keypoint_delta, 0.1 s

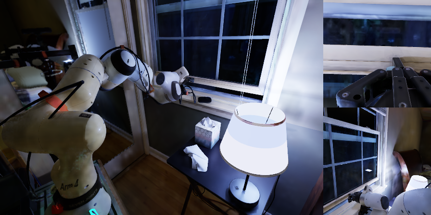R 189 367 1112, 64 28 72, -75 2 66, 0. Camera 686, -3 46 89, 100 7 0

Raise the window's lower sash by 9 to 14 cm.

R501472500500490504500490504
